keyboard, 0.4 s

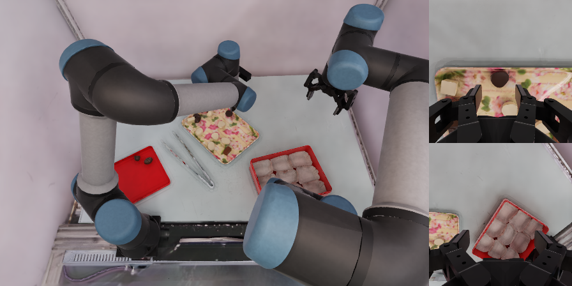R 310 648 516, -1 100 -3, 72 -1 -69, 85. L 23 879 712, -1 100 -1, 68 0 -74, 45. Camera 960, -4 86 51, 100 4 0

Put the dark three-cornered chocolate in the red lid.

L> f2 w1 x1
